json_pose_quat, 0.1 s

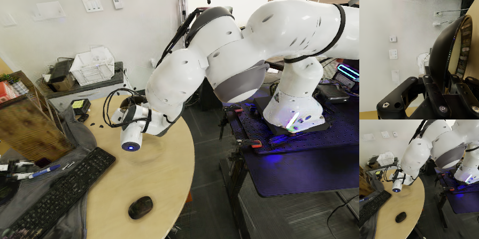R 675 -254 141, 12 -99 -10, 1 10 -100, 27. Camera 428 460 661, 1 -71 -70, -99 8 -10
{"arm": {"position": [0.675, -0.254, 0.141], "rotation": [0.049, -0.039, 0.740, -0.670], "gripper": 0.027}}

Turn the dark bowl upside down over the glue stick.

{"arm": {"position": [0.672, -0.228, 0.121], "rotation": [0.044, -0.061, 0.789, -0.610], "gripper": 0.058}}
